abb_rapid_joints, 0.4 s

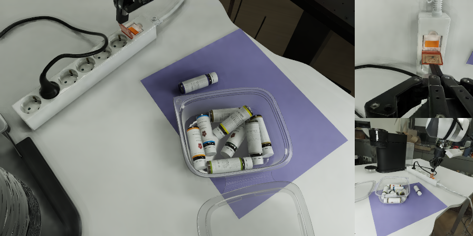R joints -21 28 -3 -128 20 167 -46, 534 -247 94, 20 -3 -98, -6 100 -5, 1. Camera 756 163 555, -30 -34 -89, -75 66 0
MoveAbsJ [-20.7,28.2,-2.7,-127.9,19.8,166.9,-45.8], vmax, fine, tool0;
g_MoveTo 1.0;

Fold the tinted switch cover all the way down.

MoveAbsJ [-20.7,28.2,-2.6,-128.3,19.9,167.3,-45.9], vmax, fine, tool0;
g_MoveTo 0.4;
